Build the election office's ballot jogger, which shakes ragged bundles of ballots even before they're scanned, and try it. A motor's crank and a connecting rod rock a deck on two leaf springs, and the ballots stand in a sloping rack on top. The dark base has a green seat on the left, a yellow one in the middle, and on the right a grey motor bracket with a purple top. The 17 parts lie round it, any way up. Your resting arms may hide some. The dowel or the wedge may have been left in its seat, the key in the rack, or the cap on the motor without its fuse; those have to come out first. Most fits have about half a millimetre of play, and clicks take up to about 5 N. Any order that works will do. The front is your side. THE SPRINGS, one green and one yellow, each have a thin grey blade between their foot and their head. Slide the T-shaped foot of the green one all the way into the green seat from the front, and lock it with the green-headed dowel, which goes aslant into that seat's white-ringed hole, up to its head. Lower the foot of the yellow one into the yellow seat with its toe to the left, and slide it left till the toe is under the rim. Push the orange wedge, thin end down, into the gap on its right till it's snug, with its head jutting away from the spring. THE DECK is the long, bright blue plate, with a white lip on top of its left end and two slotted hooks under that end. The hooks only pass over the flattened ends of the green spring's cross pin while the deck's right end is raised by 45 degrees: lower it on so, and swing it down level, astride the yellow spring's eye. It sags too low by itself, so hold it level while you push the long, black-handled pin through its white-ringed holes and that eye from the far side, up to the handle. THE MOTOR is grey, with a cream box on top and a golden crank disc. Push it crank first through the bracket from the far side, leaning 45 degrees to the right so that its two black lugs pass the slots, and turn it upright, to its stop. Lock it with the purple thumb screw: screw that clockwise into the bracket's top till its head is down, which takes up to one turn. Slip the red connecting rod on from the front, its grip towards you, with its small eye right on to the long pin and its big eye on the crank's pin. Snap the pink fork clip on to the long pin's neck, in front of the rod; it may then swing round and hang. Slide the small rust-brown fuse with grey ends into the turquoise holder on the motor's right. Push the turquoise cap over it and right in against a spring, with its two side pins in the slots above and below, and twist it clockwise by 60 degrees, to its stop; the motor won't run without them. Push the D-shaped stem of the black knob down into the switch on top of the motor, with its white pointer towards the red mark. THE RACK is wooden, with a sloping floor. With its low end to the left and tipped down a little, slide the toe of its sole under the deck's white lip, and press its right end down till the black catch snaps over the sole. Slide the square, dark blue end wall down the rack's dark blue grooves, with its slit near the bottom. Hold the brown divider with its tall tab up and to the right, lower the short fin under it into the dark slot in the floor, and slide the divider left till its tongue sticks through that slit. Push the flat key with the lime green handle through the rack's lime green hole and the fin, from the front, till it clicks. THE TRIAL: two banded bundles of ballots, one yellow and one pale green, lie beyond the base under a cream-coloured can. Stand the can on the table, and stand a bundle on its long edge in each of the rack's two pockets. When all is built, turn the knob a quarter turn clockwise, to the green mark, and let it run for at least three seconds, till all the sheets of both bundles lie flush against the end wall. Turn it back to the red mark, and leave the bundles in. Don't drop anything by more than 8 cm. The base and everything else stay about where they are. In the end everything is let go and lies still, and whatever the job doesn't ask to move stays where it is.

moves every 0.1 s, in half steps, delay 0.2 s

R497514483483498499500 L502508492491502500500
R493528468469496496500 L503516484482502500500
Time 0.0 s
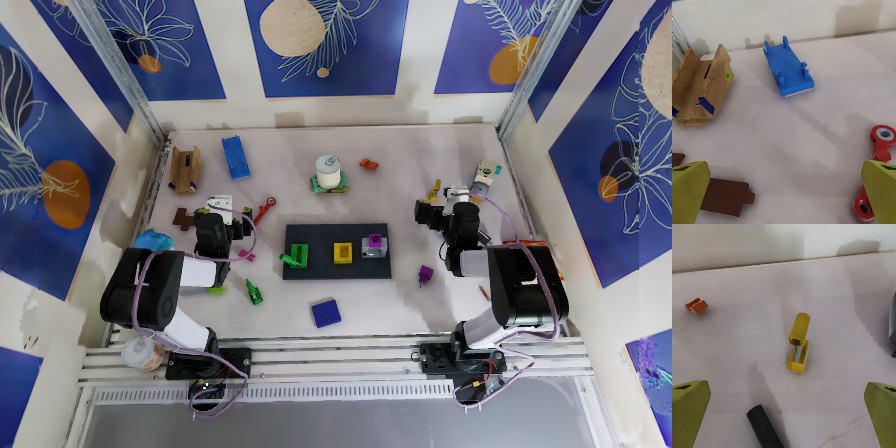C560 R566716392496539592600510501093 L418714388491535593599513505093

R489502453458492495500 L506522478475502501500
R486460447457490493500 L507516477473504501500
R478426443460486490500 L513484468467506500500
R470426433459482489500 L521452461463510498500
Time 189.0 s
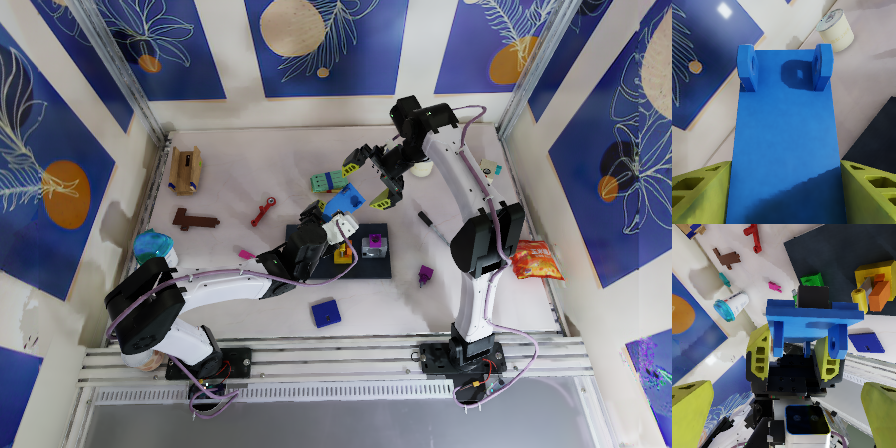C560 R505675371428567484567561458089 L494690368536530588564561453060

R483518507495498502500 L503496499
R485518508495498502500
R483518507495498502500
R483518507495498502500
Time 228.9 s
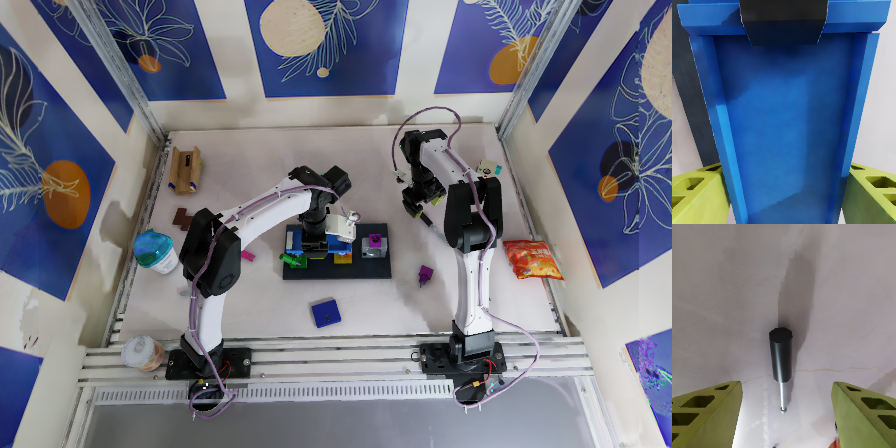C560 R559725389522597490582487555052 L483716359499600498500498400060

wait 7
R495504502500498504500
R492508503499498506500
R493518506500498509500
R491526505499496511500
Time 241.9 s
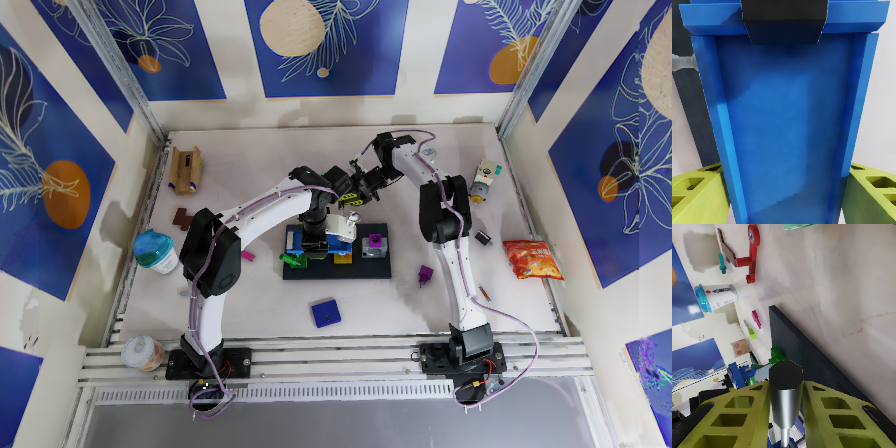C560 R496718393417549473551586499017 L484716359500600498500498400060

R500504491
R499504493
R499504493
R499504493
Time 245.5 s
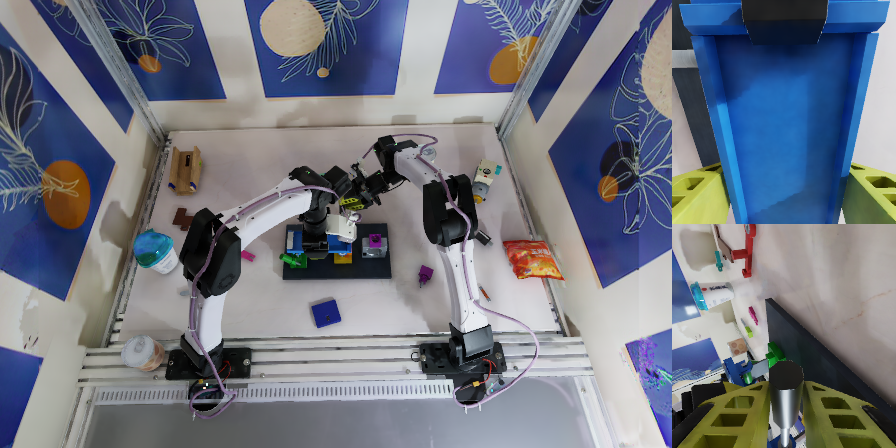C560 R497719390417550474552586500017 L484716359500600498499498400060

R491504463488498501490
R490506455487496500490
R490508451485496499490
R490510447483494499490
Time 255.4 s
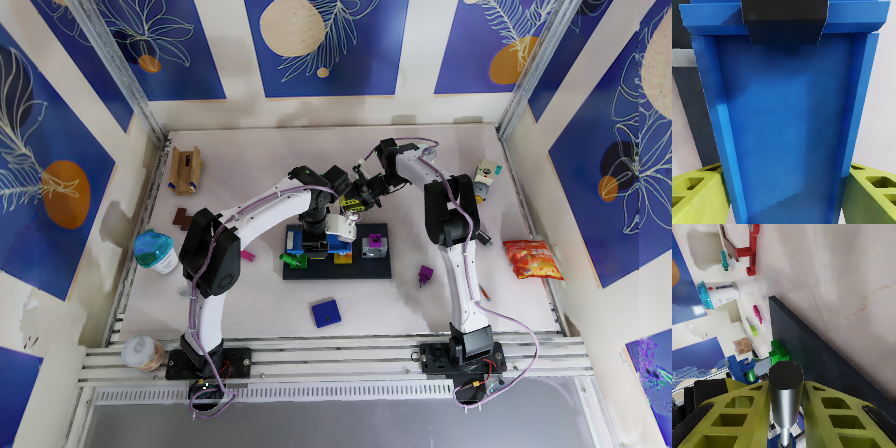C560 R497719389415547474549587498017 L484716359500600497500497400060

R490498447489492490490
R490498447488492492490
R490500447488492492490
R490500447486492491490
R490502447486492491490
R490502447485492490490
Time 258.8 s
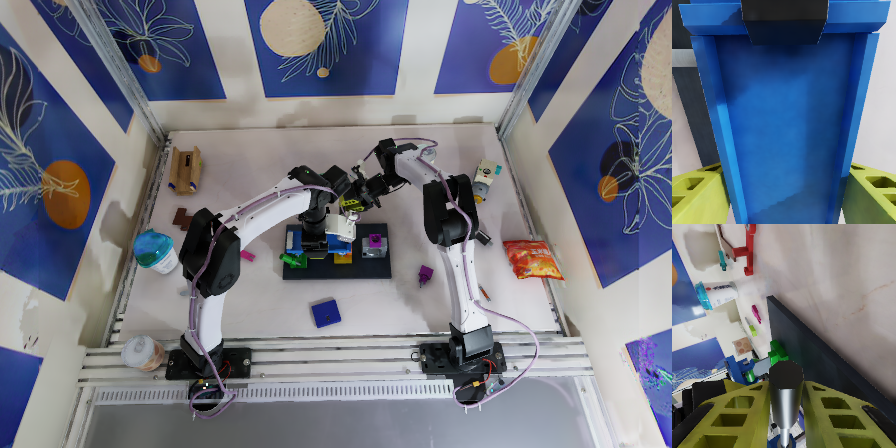C560 R497719389416547473550587496017 L484716359500600497500497400060

R495498451488494492490
R495498451488494492490
R495498451488494492490
R495498451488494492490
R495498451490494493490
R495498451490494493490
R495498451490492493490
R495498451488492492490
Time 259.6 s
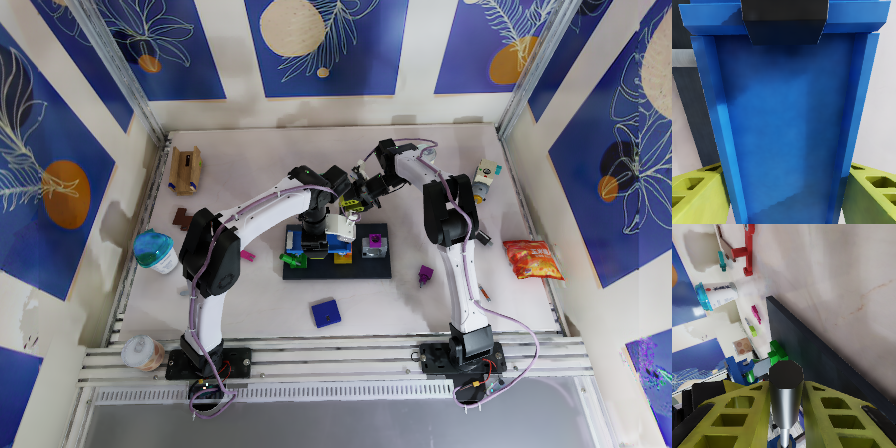C560 R497720388416547473550587496017 L484716359500600497500497400060

R500500500500500500490
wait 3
R499498497501498498490
R499498497504496497490
R498494499506496496490
R498494504505496498490
R498496504
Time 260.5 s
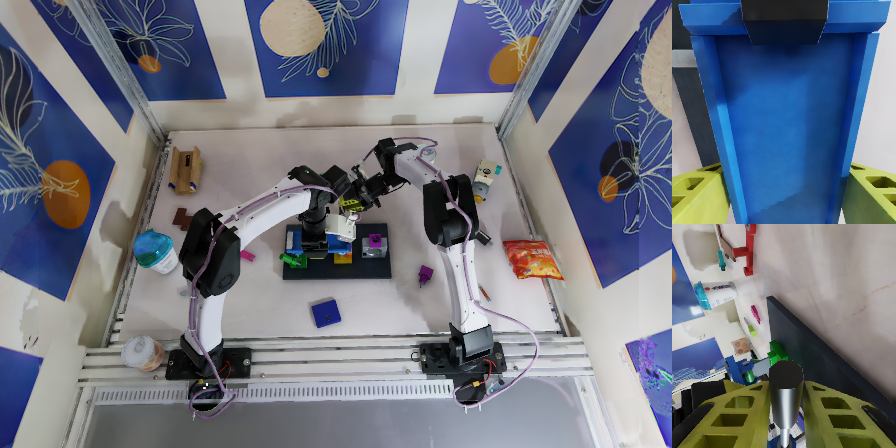C560 R496719389416548474550586498017 L484716359500600497500497400060

hold
hold
R503498504
R503498504
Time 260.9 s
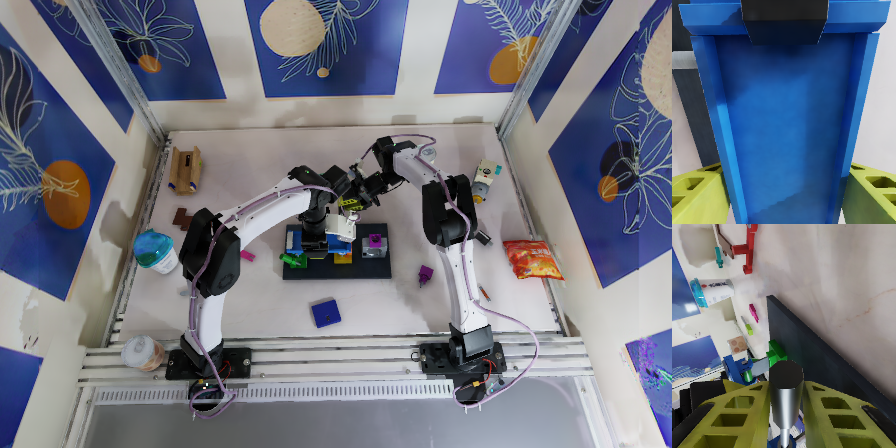C560 R496719389417550473551586500017 L484716359500600497500497400060

hold
hold
hold
hold
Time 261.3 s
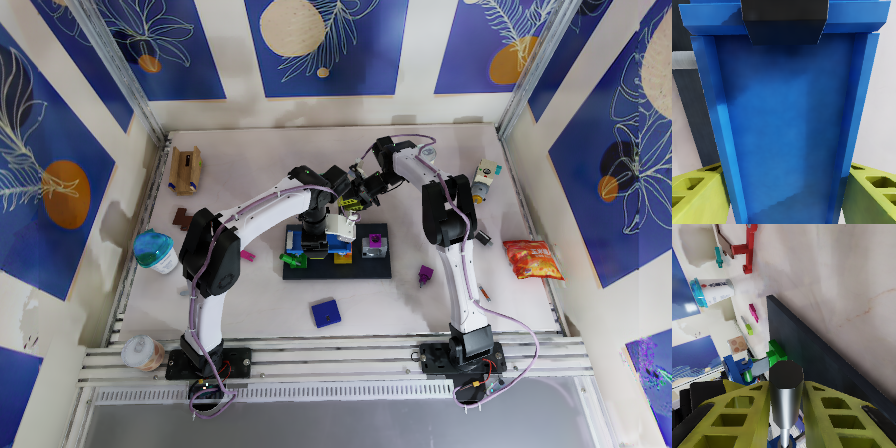C560 R496719389418550473551586500017 L484716359500600497500497400060

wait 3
R502498501
R502500496498500499490
R500500491496500500490
R500500487494500499490
R499500479490500498490
R499500475487498498490
R497502470487498498490
R497502465486498498490
R497502461486500498490
R498502457486500498490
R500500453486500498490
R497496450491496496490
R495494449493494492490
R495496451493494492490
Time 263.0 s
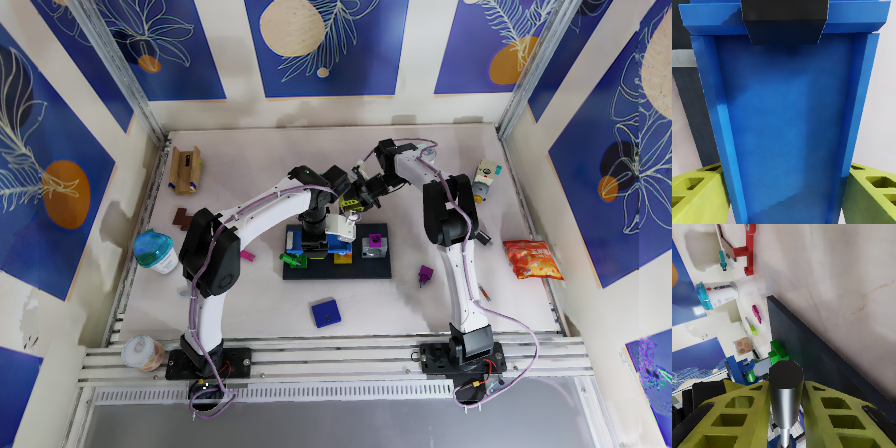C560 R497719388416547473549587496017 L484716359500600497500497400060

R495498451491494491490
R495498451491494491490
R495498451491494491490
R495498451489494490490
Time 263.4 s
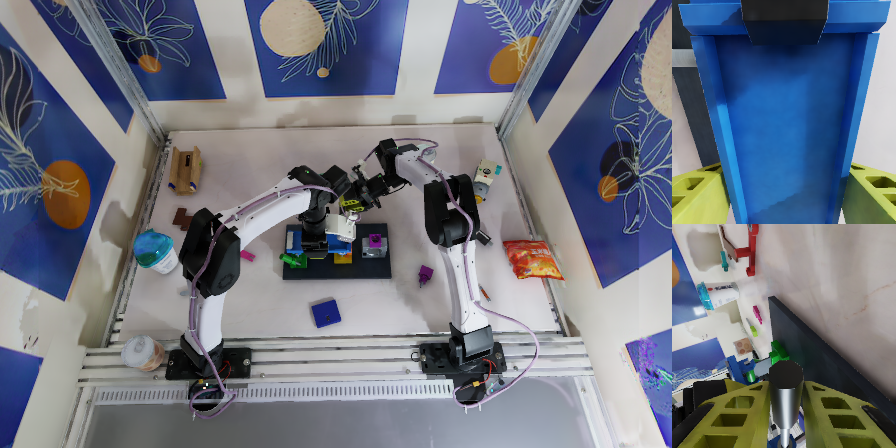C560 R497719388415547474549587497017 L484716359500600497500497400060

R495498451489494490490
R495498451489494490490
R495498451489494490490
R495498451489494490490
R495498451489494490490
R495498451489494490490
R495498451489494490490
R500500500500500500490
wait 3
R497498501502496496490
R496496503503494493490
R496496503503496493490
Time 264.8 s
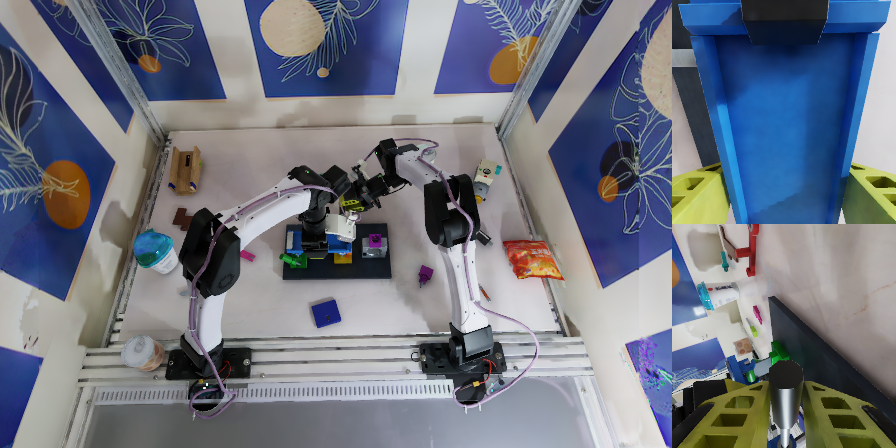C560 R497719388415547474549587497017 L484716359500600497500497400060

R499496502
R501496503
R501496503
R501496503
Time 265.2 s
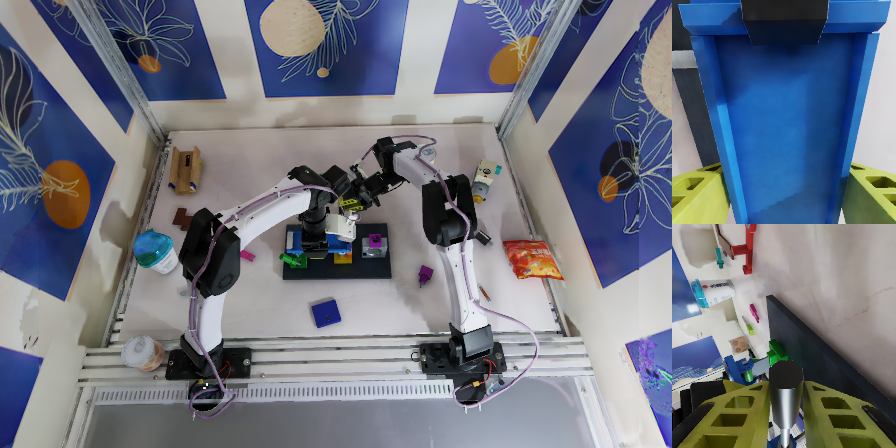C560 R496719389417549473551586499017 L484716359500600497500497400060

R501496503
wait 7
R500498500
R499498497500500500490
R500498491498498499490
R498498486496498500490
R499498479492498498490
R498500472490498498490
R496500467487496498490
R496500463486496498490
R496500463487496498490
R496502456486496498490
R495502451486494498490
R495502451486494498490
R493502450486494498490
R493502450486494498490
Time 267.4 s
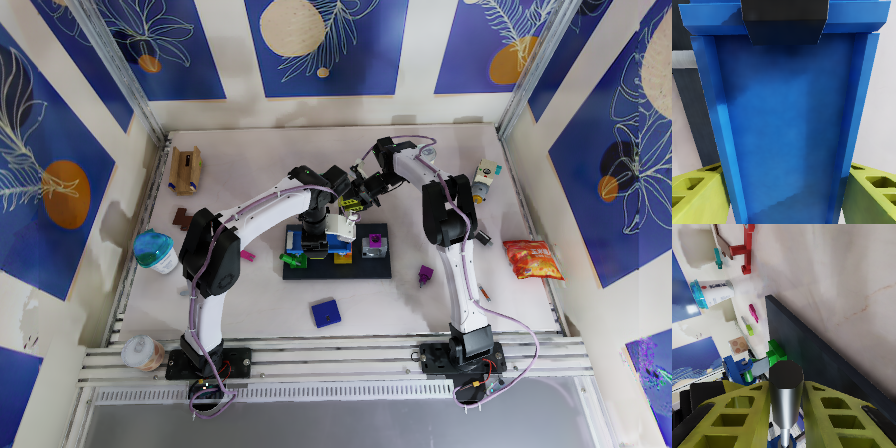C560 R496719388417549473552586498017 L484716359500600497500497400060

R495502451484494497490
R495504451484494497490
R493504450484494497490
R493504450484494497490
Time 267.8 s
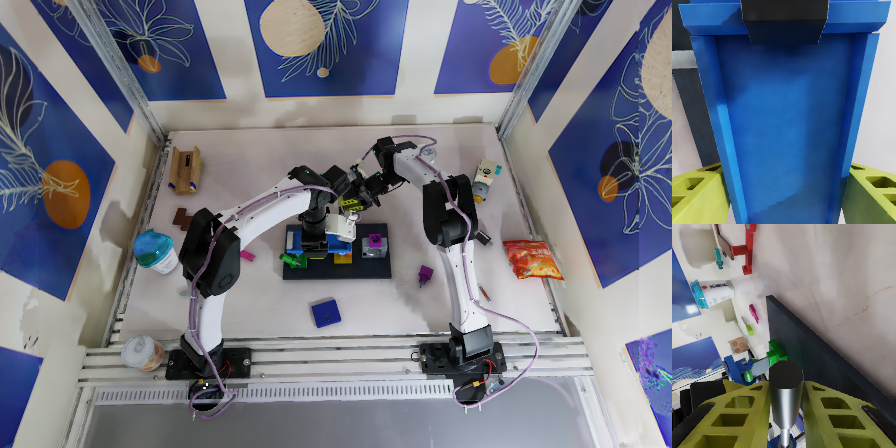C560 R496719388417549473552586499017 L484716359500600497500497400060

R494504453482494496490
R494506453482494496490
R494506453482494496490
R494506453482494496490
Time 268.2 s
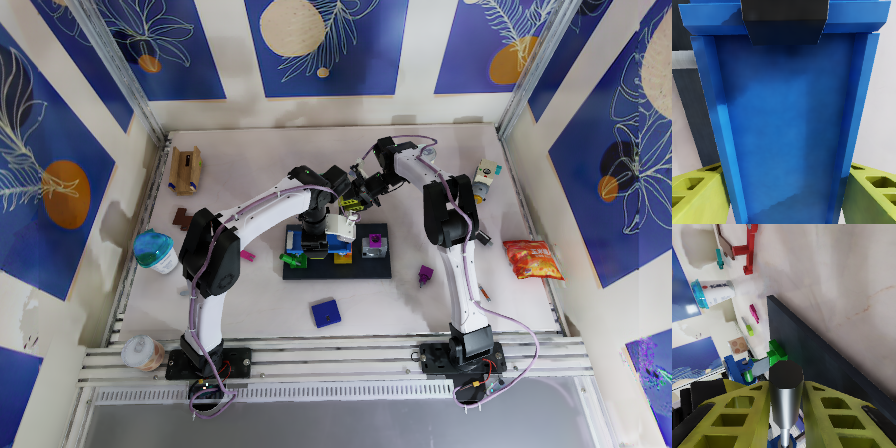C560 R496718388417549474551586500017 L484716359500600497499497400060

R494506453482494496490
R494506453482494496490
R494506453482494496490
R494506453482494496490
R500500500500500500490
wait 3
R501500503
R506502507
R506502507
R506502507
R506502507
R506502507
R506504507
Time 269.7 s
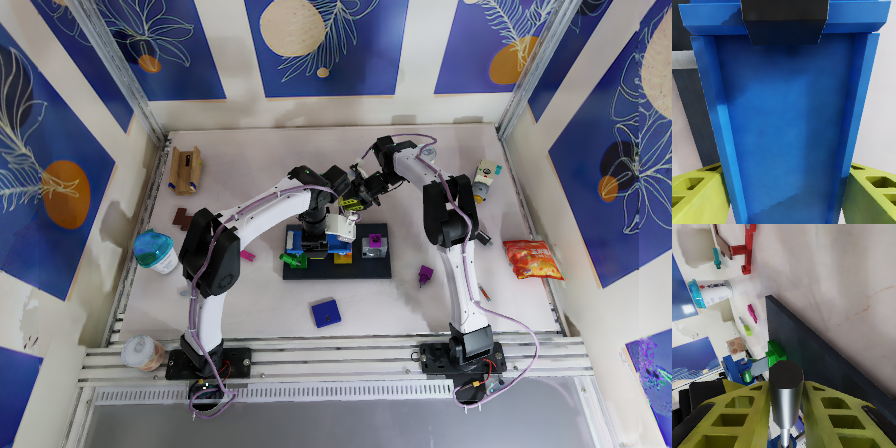C560 R496718388418551474553585501017 L484716359501600497499497400060

R506504507
R504504506
R504504506
R504504506
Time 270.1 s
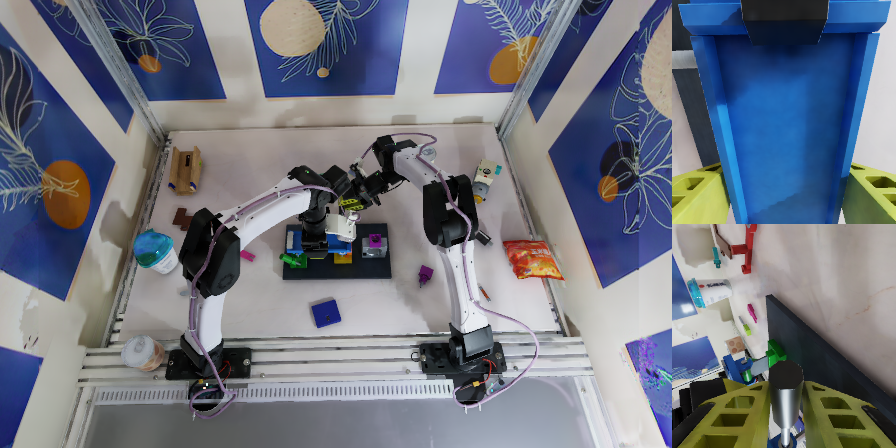C560 R496718388418551473553585501017 L484716359501600497500497400060

R505504504
R503502504
hold
hold
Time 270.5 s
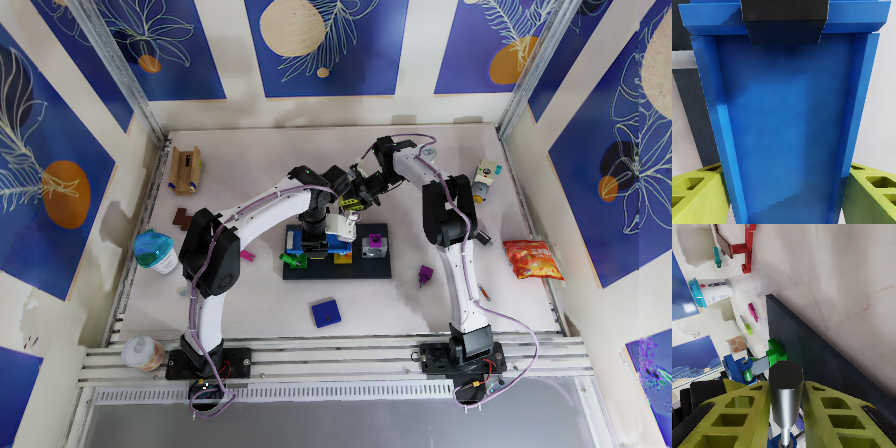C560 R496718388418550473552585500017 L484716359501600497500497400060

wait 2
R499502502
hold
R496502498
R495502496
R494502493
R495502491
R497502492
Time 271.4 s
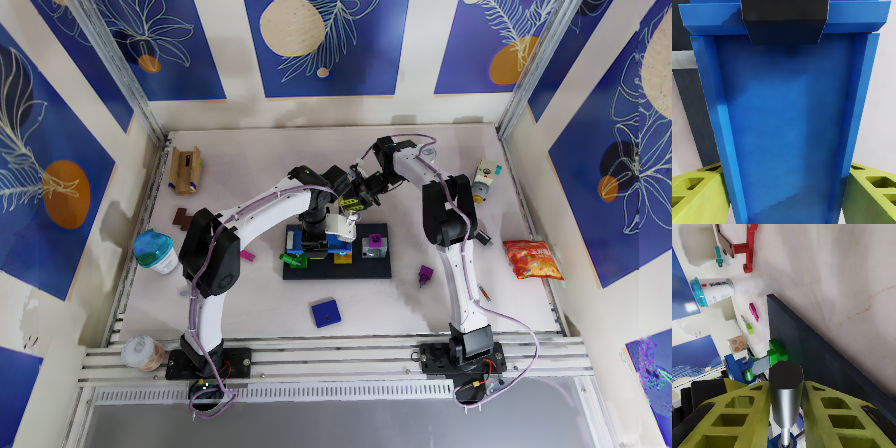C560 R496718388417549472551586500017 L484716359501600497500497400060

R497500492
R496500489
R497498488504498495490
R495498487505498494490
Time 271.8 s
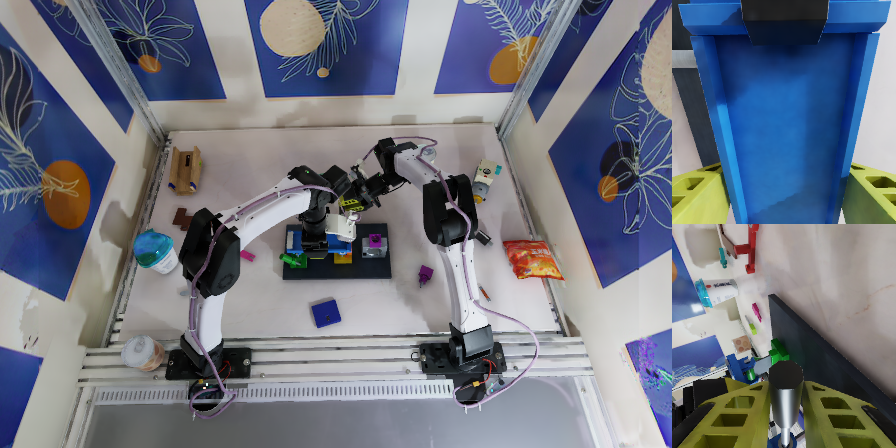C560 R496719388416547473549587498017 L484716359501600497500497400060

R496498485505498494490
R495498482505498494490
R495496482508496493490
R494494480509496491490
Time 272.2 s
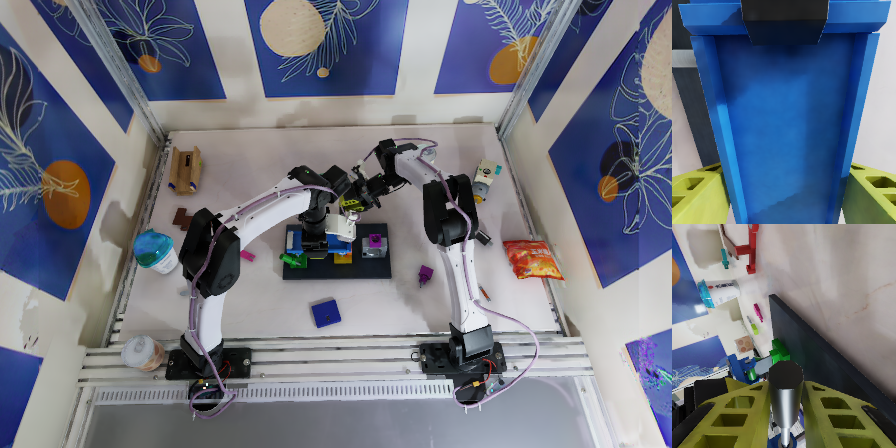C560 R497719388415545473548587496017 L484716359500600497500497400060

R494494480509494491490
R495494478509494491490
R493494477509494491490
R493494477509494491490
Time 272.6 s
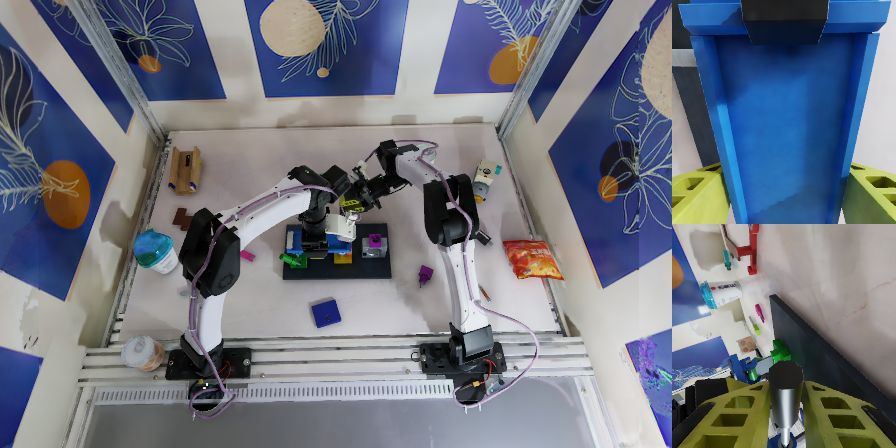C560 R497719388415545473547588495017 L484716359500600497500497400060

R493494477510494489490
R493494477508494488490
R495496478505494489490
R494500480502496490490
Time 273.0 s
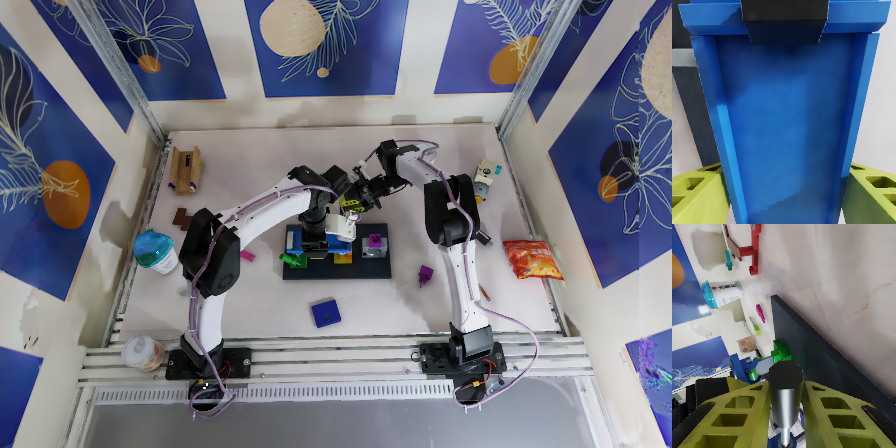C560 R497719388414545474547588497017 L484716359501600497500497400060

R494504480499496493490
R496506480495496496490
R496508480494496495490
R496510480491496496490
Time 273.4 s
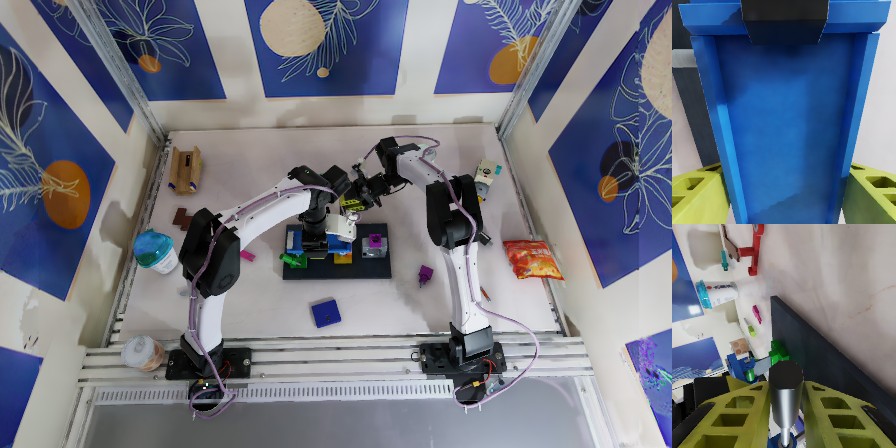C560 R497717388416548476550587502017 L484716359501600497499497400060

R496508480491498496490
R496508480491498496490
R496508480491498496490
R496510480491496496490
R495508482491496496490
R496508485493498497490
R502504496
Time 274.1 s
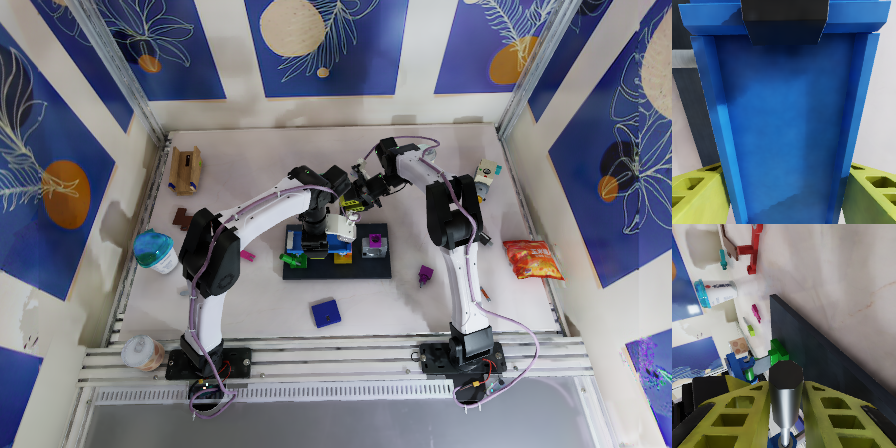C560 R496718387417549475550586501017 L484716359501600497499497400060

R501504498
R501504498
R501504498
R501504498
R501504498
R501504498
R501504498
R501504498
R501504498
R499504497
R499504497
R498504495
R499504493
R498502490
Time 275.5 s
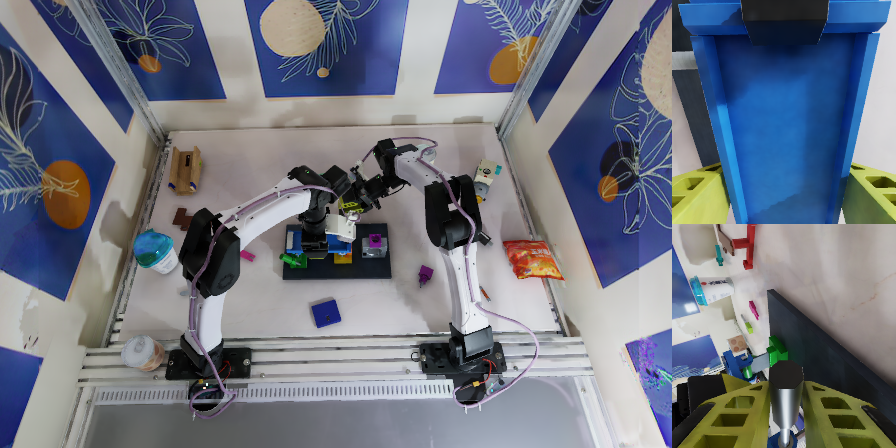C560 R496718386417550474551586501017 L484716359500600497499497400060

R497500488
R494498488505498503490
R495494496510498502490
R497496492508498502490
